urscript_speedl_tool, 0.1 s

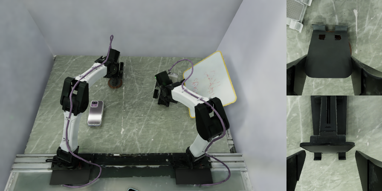R 170 884 528, 17 83 53, 96 -2 -27, 86. L -147 893 683, 4 82 57, 100 0 -7, 68. Camera 954, 3 85 52, 100 -4 0

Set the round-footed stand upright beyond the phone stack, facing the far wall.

speedl(in_tool([0.000, 0.005, 0.003, -0.02, -0.02, -0.03]), a=5) # right
rq_move(0) # right
speedl(in_tool([0.025, 0.000, -0.038, 0.02, -0.01, 0.01]), a=5) # left
rq_move(105) # left
